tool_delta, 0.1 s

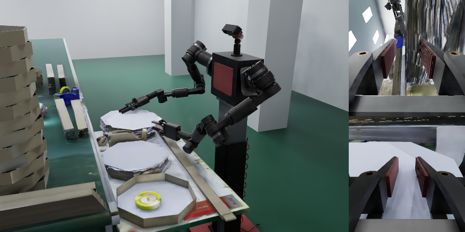R -383 779 2237, -76 25 -60, -61 5 79, 27. L -135 796 2006, -73 1 68, 1 100 0, 36. Camera 921, 0 34 94, 100 0 0

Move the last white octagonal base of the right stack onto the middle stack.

R518497485500507500502 L500501500500500500464
